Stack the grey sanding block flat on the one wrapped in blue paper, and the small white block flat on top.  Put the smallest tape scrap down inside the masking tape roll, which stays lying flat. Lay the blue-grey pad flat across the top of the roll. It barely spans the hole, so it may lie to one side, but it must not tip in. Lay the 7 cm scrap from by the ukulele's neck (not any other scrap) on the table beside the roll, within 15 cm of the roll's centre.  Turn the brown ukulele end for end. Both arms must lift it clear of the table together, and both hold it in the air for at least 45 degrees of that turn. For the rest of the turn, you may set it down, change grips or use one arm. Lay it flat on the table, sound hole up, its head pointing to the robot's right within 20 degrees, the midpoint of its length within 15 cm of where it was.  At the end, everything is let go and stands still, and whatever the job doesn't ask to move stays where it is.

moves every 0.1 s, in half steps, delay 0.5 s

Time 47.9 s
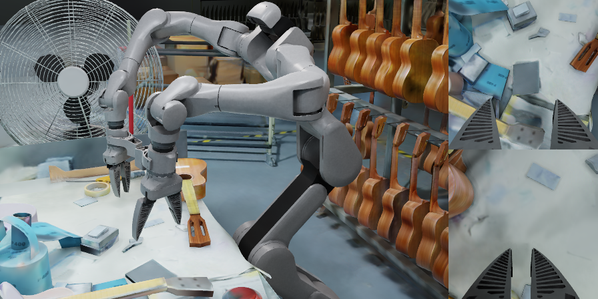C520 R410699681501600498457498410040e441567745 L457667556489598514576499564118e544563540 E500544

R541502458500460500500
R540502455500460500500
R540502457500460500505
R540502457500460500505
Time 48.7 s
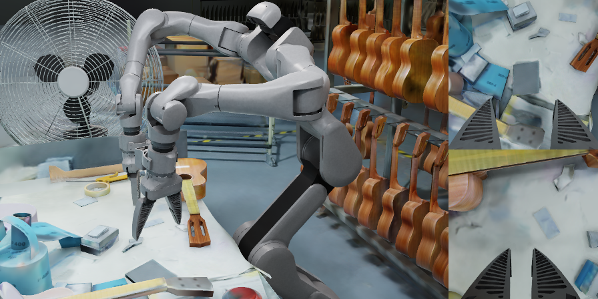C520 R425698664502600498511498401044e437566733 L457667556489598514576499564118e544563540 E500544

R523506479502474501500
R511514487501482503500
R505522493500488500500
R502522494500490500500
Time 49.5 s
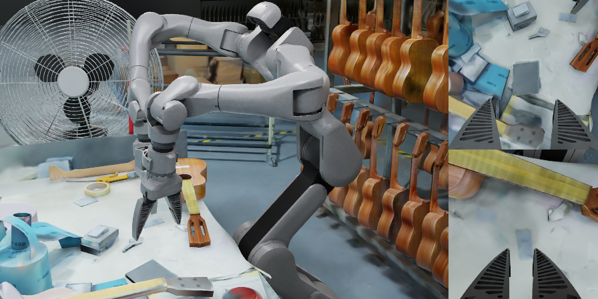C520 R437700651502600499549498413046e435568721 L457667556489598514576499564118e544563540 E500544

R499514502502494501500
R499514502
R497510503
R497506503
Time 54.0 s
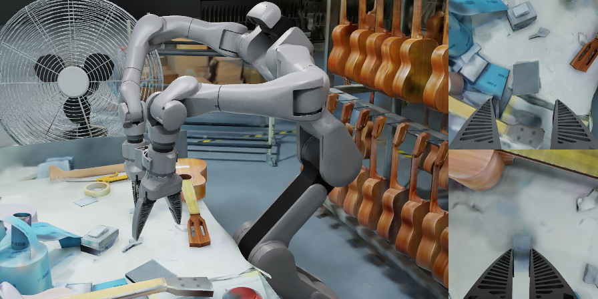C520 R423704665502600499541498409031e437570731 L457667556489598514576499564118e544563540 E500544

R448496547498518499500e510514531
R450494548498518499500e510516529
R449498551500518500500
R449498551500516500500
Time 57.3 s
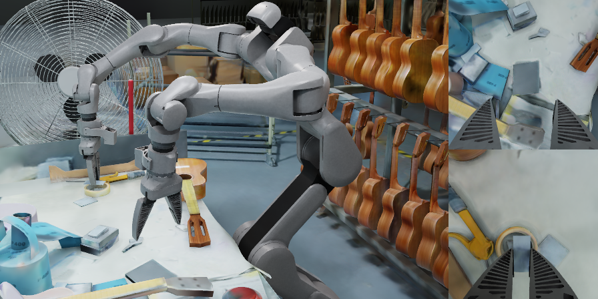C520 R377700711501600498490499400031e440581744 L457667556489598514576499564118e544563540 E500544

R503510497
R507520494
R505522498
R502518501
R497514503
R496510505
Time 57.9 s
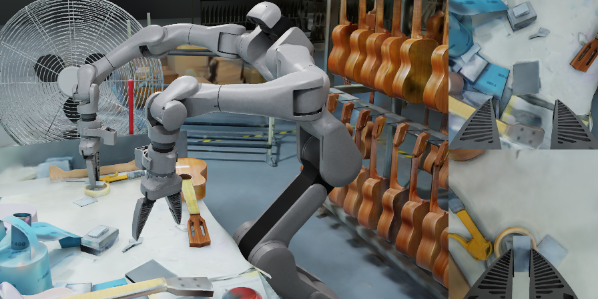C520 R377700711501600498490498400031e440581743 L457667556489598514576499564118e544563540 E500544

R495506507
R493504506
R493504506502500501514
R493502506502500501513
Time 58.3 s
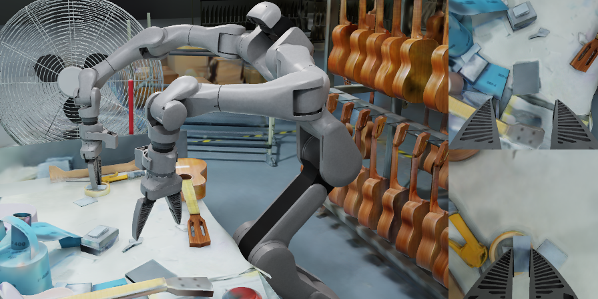C520 R379704709502600497490497401031e440583743 L457667556489598514576499564118e544563540 E500544

R498502506502500501507
R499502504
R496500505
R496500505
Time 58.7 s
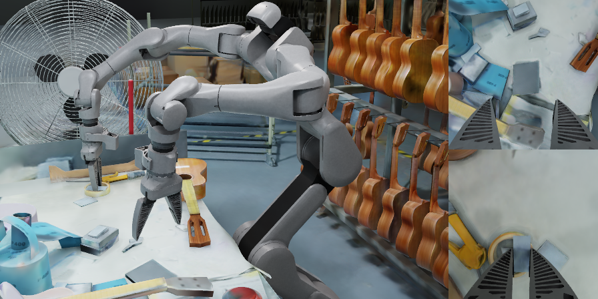C520 R378705709501600497490498401037e440583743 L457667556489598514576499564118e544563540 E500544

R499472504
R499444502
R521452478499498502500
R544476461
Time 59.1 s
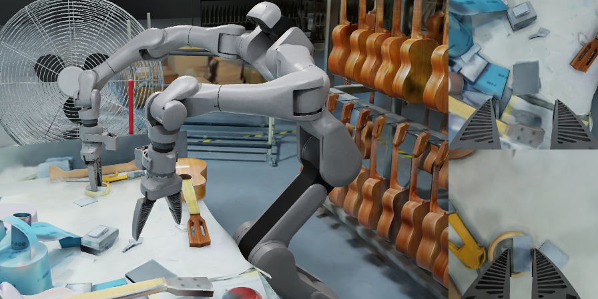C520 R379705709502600498490498401043e440582743 L457667556489598514576499564118e544563540 E500544

R554488452498496499505
R556492453498496499505
R558496453498498499505e511498523
R558498453498498499500e510504519
R561504457499496497500
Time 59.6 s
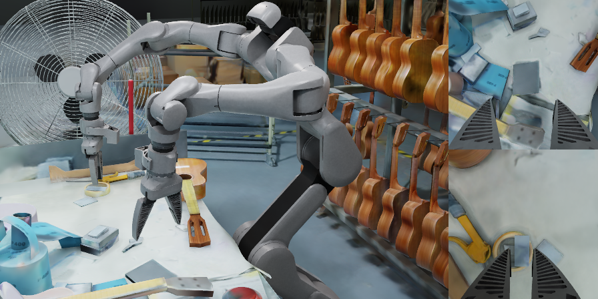C520 R383697706501600499492499400043e441577747 L457667556489598514576499564118e544563540 E500544

R560502459
R555498455500496500505
R559498452498496499505
R561498452498496499505
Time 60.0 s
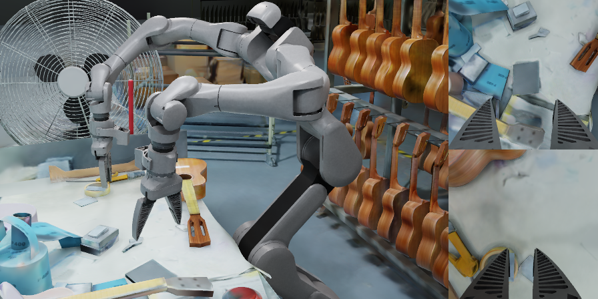C520 R394696697501600498495498400049e443575751 L457667556489598514576499564118e544563540 E500544

R561498452
R561498452501496498500e495510492
R559496452e494510487
R567506459501496498500
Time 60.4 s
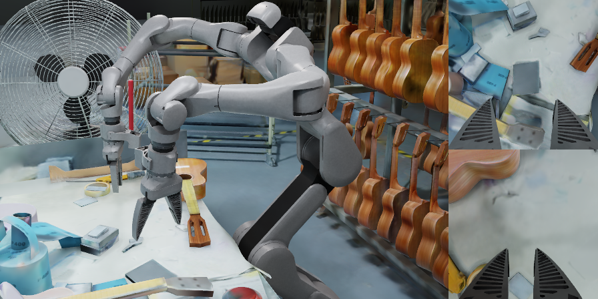C520 R405697688501600498498498400053e443574751 L457667556489598514576499564118e544563540 E500544

R566504456
R564502454499496497506
R566500456499494497506
R566502456501496498506
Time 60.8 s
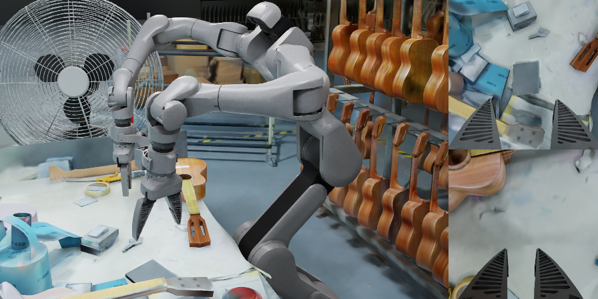C520 R416696679500600498501498400055e442574750 L457667556489598514576499564118e544563540 E500544

R566502456501496496500
R566506456
R565510458501496498500
R567514459501494498500
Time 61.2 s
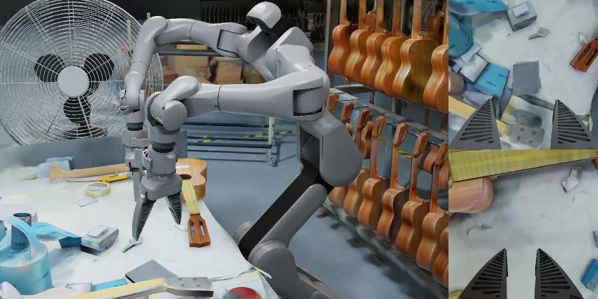C520 R427696670500600498504498400060e441575745 L457667556489598514576499564118e544563540 E500544

R569516459501494498500
R568518461
R567522463503496497500
R560522465503496497500e495514440
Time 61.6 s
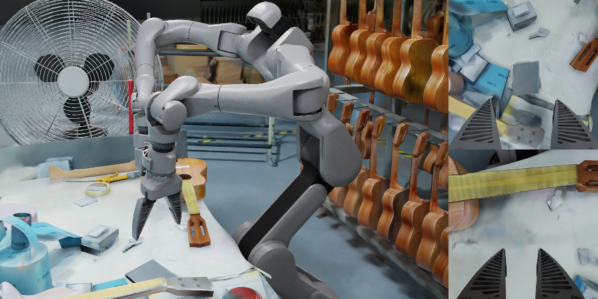C520 R438697660500600497507497400063e438577738 L457667556489598514576499564118e544563540 E500544

R551520472
R540516474501498498500
R526510486
R523508489
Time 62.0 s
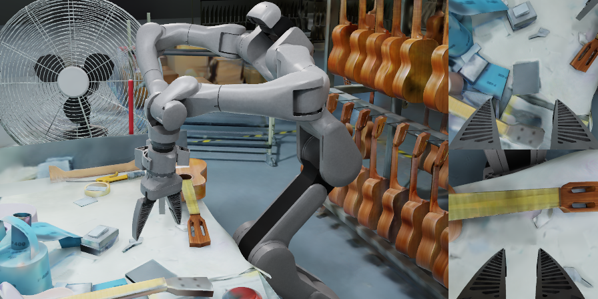C520 R450700651500600498510498401063e436580728 L457667556489598514576499564118e544563540 E500544

R524508488501500498500
R524510488
R521508491e499496480
R517506494501500498500e500492483
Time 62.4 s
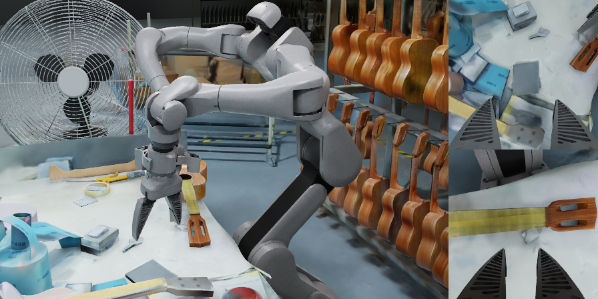C520 R457703646501600498512498401063e436582720 L457667556489598514576499564118e544563540 E500544

R510504497
R510504497
R511506498
R514506497501500498500
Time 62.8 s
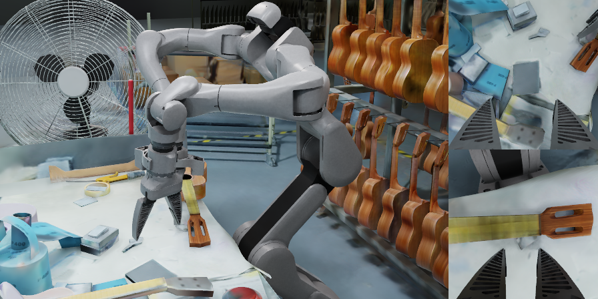C520 R461704643501600498513498401063e436583716 L457667556489598514576499564118e544563540 E500544

R513506499
R509502499
R506502500
R504502500
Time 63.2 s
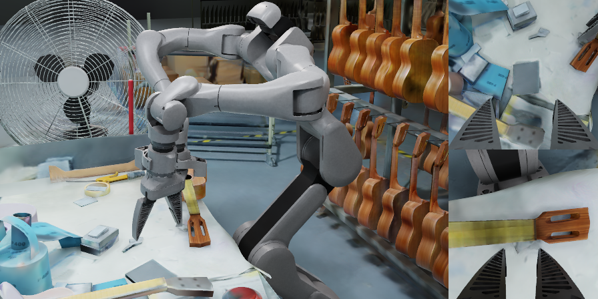C520 R462705642501600498513498401063e436583714 L457667556489598514576499564118e544563540 E500544

R504500500
R506500500
R504500501
hold
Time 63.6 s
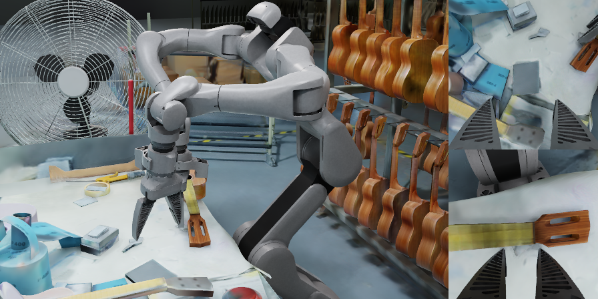C520 R462705642501600498514498401063e436584713 L457667556489598514576499564118e544563540 E500544

hold
R504512500500502500500
R505522498500506500500
R504524500
R501522503500504500500
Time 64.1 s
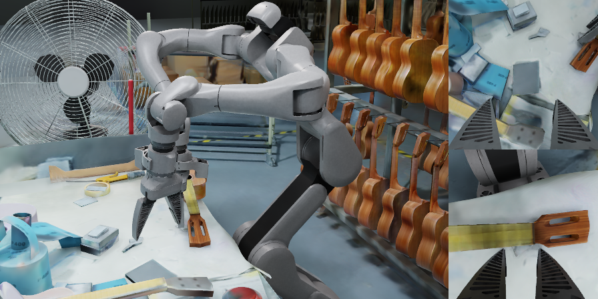C520 R463705642501600498513498401063e436584713 L457667556489598514576499564118e544563540 E500544

R499516504
R497512503
R495508502
R495506502
R495504502501500503495
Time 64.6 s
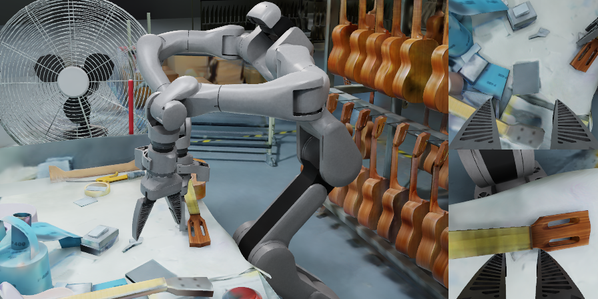C520 R464709641502600498510498401063e437586712 L457667556489598514576499564118e544563540 E500544

R495504502501500503495
R495502502500500500495
R497502503500500500495
R499502502500498500495
